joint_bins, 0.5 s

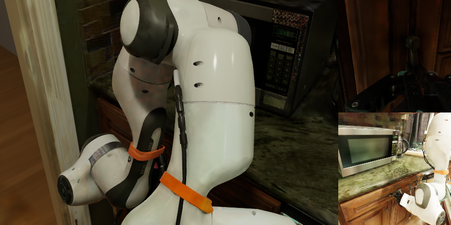R joints 2 39 34 -136 -110 99 73, 502 129 -129, 72 -56 -41, -32 25 -91, 12. Camera -357 15 671, 81 10 -57, 12 -99 0

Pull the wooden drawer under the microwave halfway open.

150 132 139 126 153 113 138 0
